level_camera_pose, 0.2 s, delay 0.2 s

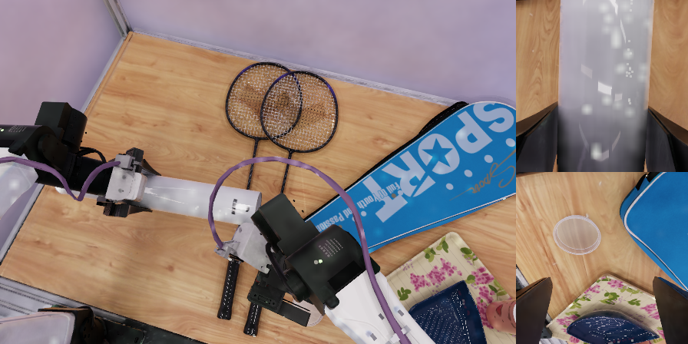R 82 616 41, -11 99 4, 39 0 92, 87. L -204 605 202, 79 61 -3, -17 17 -97, 64. Camera 745, 0 93 37, 100 0 0
R521654260489599504539500592087 L449651300579561497483517403064

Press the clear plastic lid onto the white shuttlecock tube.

R525668248502600498535501594087 L449650300578563497483515403054
